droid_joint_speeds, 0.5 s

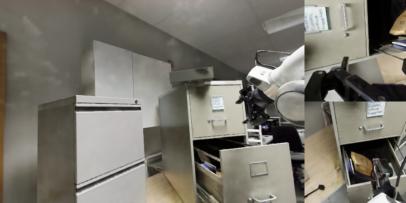R joints -28 -80 -1 -148 -10 133 -77, 260 -171 576, 74 -52 -42, -30 30 -91, 87. Camera 56 522 591, 73 -68 8, -68 -73 -5

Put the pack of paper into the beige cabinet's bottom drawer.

[-0.60, 0.49, 0.56, 0.56, -0.19, 0.33, 0.52, 0.00]
